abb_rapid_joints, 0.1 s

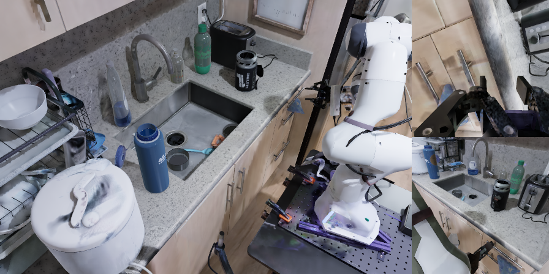R joints -67 35 -13 -119 97 110 -44, 320 -530 155, 93 -3 -37, 33 -35 87, 46. Camera 49 772 1095, 39 -58 -71, -83 -56 0
MoveAbsJ [-66.7,35.2,-12.5,-119.3,97.3,109.8,-43.8], vmax, fine, tool0;
g_MoveTo 45.8;

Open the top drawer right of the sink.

MoveAbsJ [-64.6,42.3,-11.8,-115.1,106.6,115.8,-64.4], vmax, fine, tool0;
g_MoveTo 46.0;
